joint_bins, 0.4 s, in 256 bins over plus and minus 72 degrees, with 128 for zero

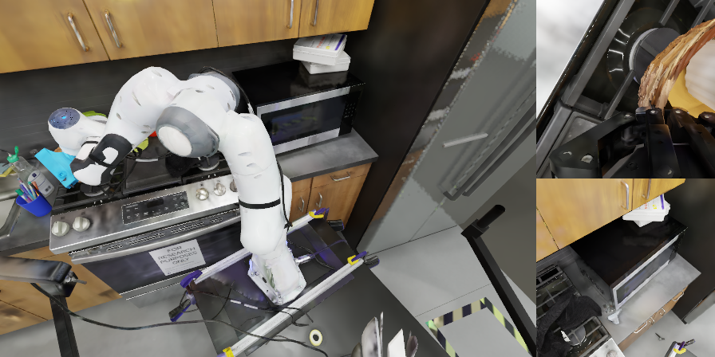R joints 44 11 -4 -117 -18 153 123, -428 544 358, -16 43 -89, -31 84 46, 5. Camera -222 -354 1039, 36 57 -74, 85 -53 0

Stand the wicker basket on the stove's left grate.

128 132 128 129 127 131 129 0
